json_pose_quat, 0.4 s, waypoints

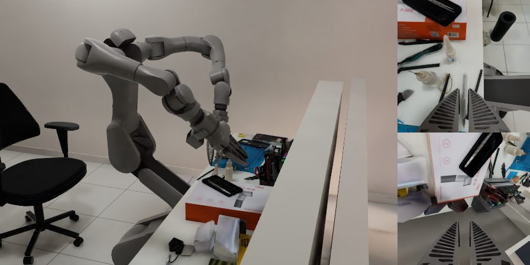R 643 -338 259, 55 45 -71, -22 89 40, 23. L 417 21 60, 1 -39 -92, -100 -7 2, 18. Camera 964 -1665 852, -32 88 -34, 94 34 0
{"right": {"position": [0.643, -0.338, 0.259], "rotation": [0.306, -0.040, 0.923, 0.231], "gripper": 0.023}, "left": {"position": [0.417, 0.021, 0.060], "rotation": [0.142, 0.717, -0.668, 0.140], "gripper": 0.018}}

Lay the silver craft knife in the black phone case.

{"right": {"gripper": 0.025}, "left": {"position": [0.415, 0.026, 0.015], "rotation": [0.133, 0.702, -0.685, 0.139], "gripper": 0.019}}
